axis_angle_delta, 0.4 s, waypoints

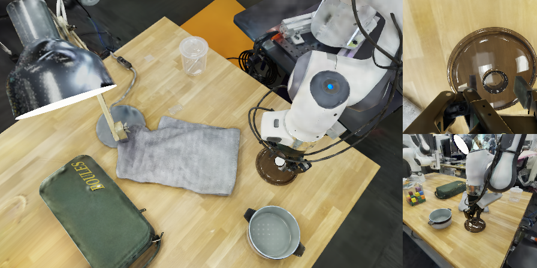R 420 226 39, 0 0 -100, -1 100 0, 49. Camera 768 338 786, -26 -37 -89, -82 58 0

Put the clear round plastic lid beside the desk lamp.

position: 0.0 -0.2 0.7; rotation: -0.60 -0.56 -0.57 0.1; gripper: 5.4
